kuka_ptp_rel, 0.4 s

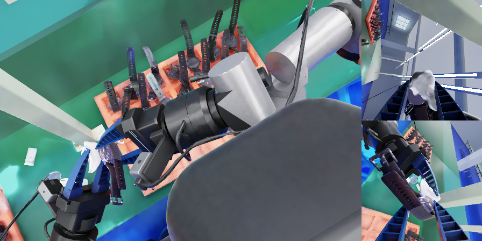R joints -61 -55 62 -144 142 -45 77, 263 106 311, 22 83 -51, 74 20 65, 43. L joints 31 25 -1 -117 -34 -56 -82, 270 133 306, 63 -71 31, 12 49 87, 43. Camera 129 26 897, 19 -12 -97, -52 -86 0

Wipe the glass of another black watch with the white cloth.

R: PTP_REL {A1 0.07, A2 0.10, A3 0.03, A4 -0.04, A5 0.15, A6 -0.11, A7 0.05}
R: GRIP(0.0)
L: PTP_REL {A1 -0.54, A2 -1.72, A3 -1.72, A4 2.81, A5 -1.03, A6 -1.30, A7 2.30}
L: GRIP(0.0)
